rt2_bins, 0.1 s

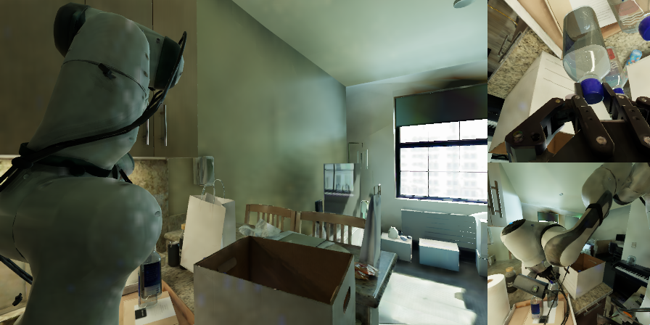R 343 376 281, 35 -38 -86, 75 66 1, 30. Camera -111 -358 547, 80 60 0, 60 -80 -1

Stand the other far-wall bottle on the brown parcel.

0 128 128 118 128 128 128 254
